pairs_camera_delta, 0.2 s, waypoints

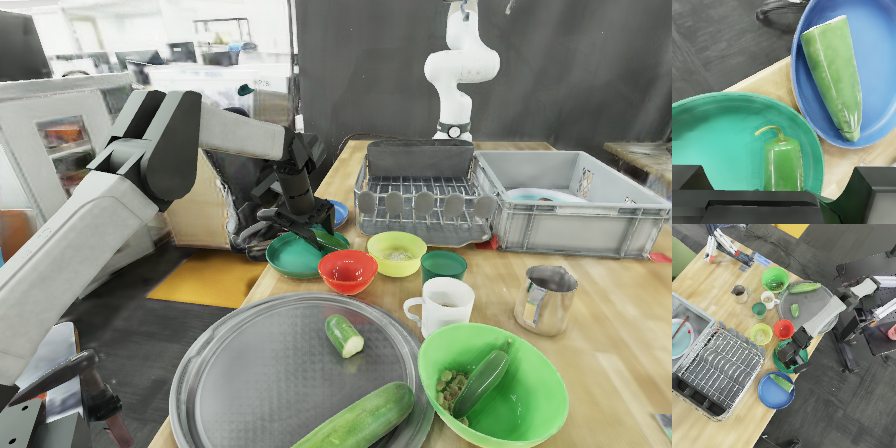R -26 35 754, 13 65 75, 58 -66 47, 47. Camera 405, -5 -89 -46

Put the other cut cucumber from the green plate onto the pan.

position x=+1 y=+1 z=+8 rotation rx=+0.9 ry=-0.1 rz=-0.5 grip=+1
